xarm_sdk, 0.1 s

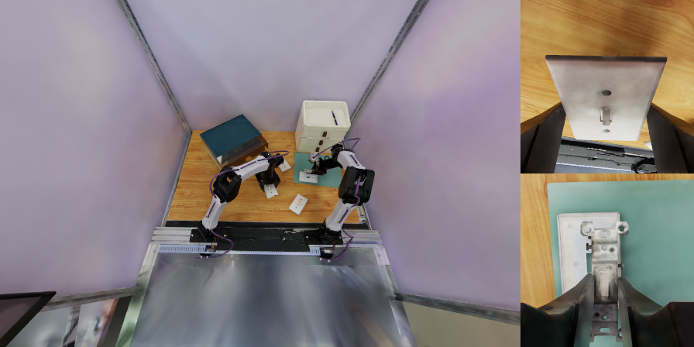R 376 -285 77, 18 66 -73, 98 -14 11, 22. L 271 -19 50, 0 0 -100, 37 -93 1, 70. Camera -158 25 954, 50 1 -86, 2 -100 0
right.set_servo_cartesian([375.8, -285.4, 76.8, 171.0, -42.7, 87.9])
right.set_gripper_position(216)
left.set_servo_cartesian([271.2, -19.1, 50.0, 179.7, 0.0, 21.8])
left.set_gripper_position(692)

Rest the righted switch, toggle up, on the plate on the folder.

right.set_servo_cartesian([365.4, -276.0, 60.5, 175.8, -47.7, 86.1])
right.set_gripper_position(83)
left.set_servo_cartesian([269.6, -20.5, 41.2, 180.5, 0.7, 17.3])
left.set_gripper_position(558)
